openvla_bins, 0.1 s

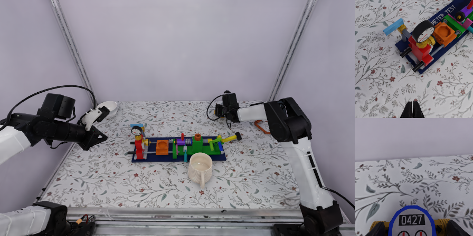R 275 -51 991, 10 -18 98, 99 4 -9, 67. L -272 74 626, 45 23 86, 76 42 -51, 0. Camera 660, -2 -77 -64

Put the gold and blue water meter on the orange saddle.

128 128 128 128 128 128 193 128 128 128 128 128 128 0
